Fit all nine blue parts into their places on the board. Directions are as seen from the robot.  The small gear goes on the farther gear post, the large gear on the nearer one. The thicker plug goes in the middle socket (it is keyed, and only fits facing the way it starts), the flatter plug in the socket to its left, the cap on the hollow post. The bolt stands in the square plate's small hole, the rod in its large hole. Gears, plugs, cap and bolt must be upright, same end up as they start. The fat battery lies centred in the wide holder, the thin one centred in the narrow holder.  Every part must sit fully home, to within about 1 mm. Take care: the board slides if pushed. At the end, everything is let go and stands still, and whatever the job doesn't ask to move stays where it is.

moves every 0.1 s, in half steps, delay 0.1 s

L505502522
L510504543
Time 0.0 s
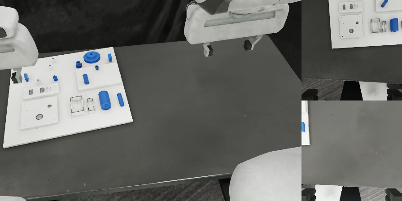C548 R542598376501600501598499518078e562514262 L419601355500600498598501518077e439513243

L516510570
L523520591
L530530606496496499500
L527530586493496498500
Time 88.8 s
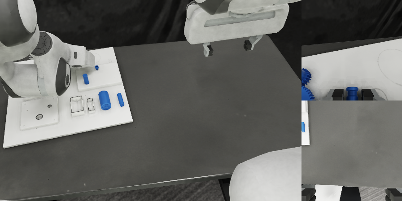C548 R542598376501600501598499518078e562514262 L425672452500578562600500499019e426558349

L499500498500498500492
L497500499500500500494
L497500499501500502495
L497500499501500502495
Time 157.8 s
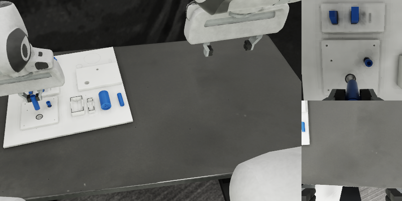C548 R542598376501600501598499518078e562514262 L412657393501599490597501524015e426521319

L498522480
L498522482
L498522482
L499518484
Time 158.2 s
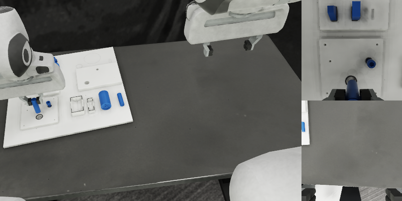C548 R542598376501600501598499518078e562514262 L412660392501599490597501524015e425522321

L499512484
L499506484
L498502486
L498500486
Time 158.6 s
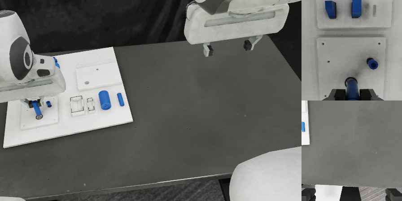C548 R542598376501600501598499518078e562514262 L412661392501599490597501524015e425523322

L498500486
L500500485
L503498489
L506496492
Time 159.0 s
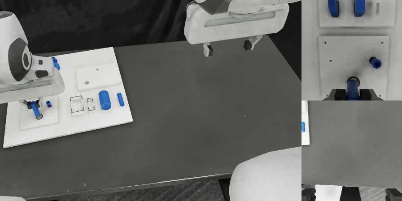C548 R542598376501600501598499518078e562514262 L411662391502599489597501524015e425523322

L507494496
L505492496
L501492497
L499492498
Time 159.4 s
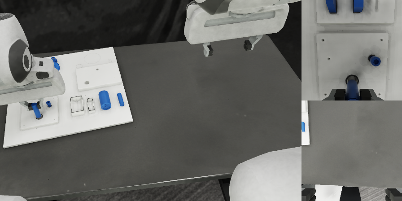C548 R542598376501600501598499518078e562514262 L412662390502599490597500524015e425523322

L499494498
L499496498
hold
hold
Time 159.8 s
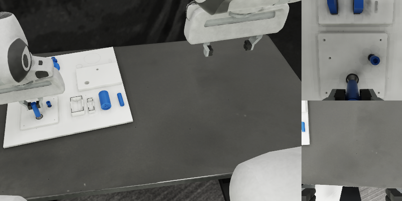C548 R542598376501600501598499518078e562514262 L412661390502599490597500524015e425523321

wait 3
L500502500
L500504500
L500506500
L500508500
L500510500
L500512500
L499512503
L499512503
L499512504
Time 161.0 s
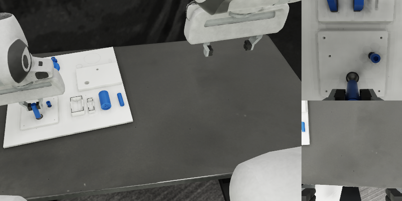C548 R542598376501600501598499518078e562514262 L412662389502599490597500524015e425522321

L499510504
L499510504
L499510504
L499510504
L499510504
L499508504
L499506504
L499502504
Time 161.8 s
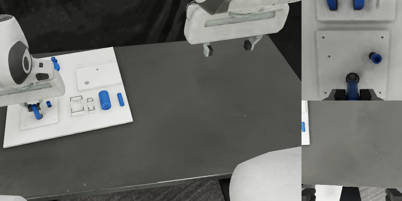C548 R542598376501600501598499518078e562514262 L412663389502599490597500524015e425523321

L500500506
L498498507
L499498504
hold
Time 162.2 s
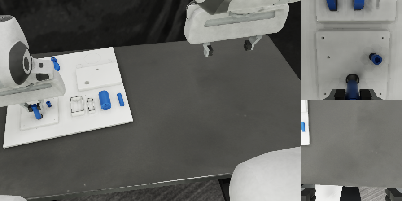C548 R542598376501600501598499518078e562514262 L412663390502599490597500524015e425523322

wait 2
L500504500
L500508500
L500510500
L500510500
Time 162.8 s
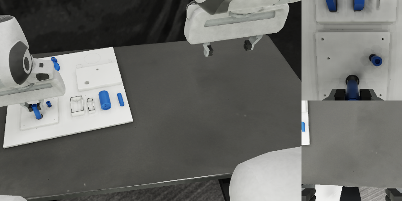C548 R542598376501600501598499518078e562514262 L412664390502599490597500524015e424523322

L500508500
L500508500
L500508500
L499508503
L499508504
L499506504
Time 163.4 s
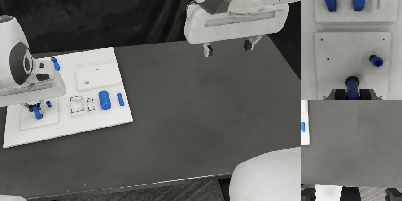C548 R542598376501600501598499518078e562514262 L412664390502599490597500524015e424524323

L497506505
L497506505
L499504503502500499500
L499502498506500500500
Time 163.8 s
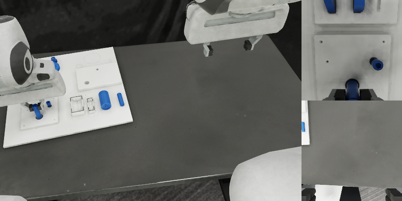C548 R542598376501600501598499518078e562514262 L412665391502599490597500524015e424524323

L501500496511500503500
L500500494516500503500
L501498491518500505500
L503496489520500504500
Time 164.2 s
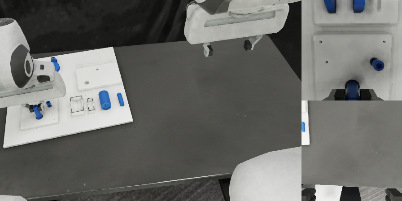C548 R542598376501600501598499518078e562514262 L412665391502600493597500524015e424524323

L502496487523500505500
L504496486523500505500
L503496489516500505500
L501496491509500503500
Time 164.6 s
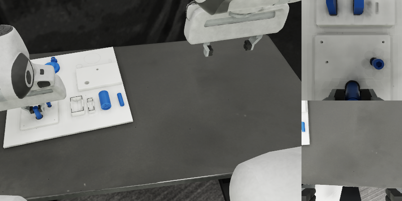C548 R542598376501600501598499518078e562514262 L412666390500600503597500524015e424524323

L502496493
L501496496
L501496496
L501496496
L501496496
L501496496
L501496496
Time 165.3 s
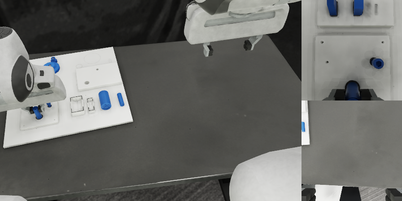C548 R542598376501600501598499518078e562514262 L412666390499600505597499524015e424524323

L501496496
L501496496
L501496496
L501496496
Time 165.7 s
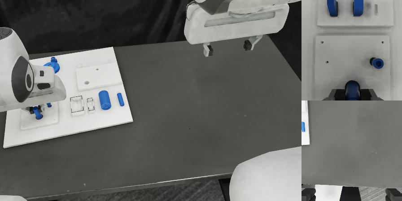C548 R542598376501600501598499518078e562514262 L412666390499600505597499524015e424524323

L501496496
L501496496
L501496496
L501496496
L501496496
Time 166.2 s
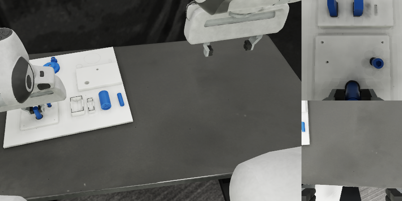C548 R542598376501600501598499518078e562514262 L412666390499600506597500524015e424524323

L501496496
L501496496
L501496496
L501496496
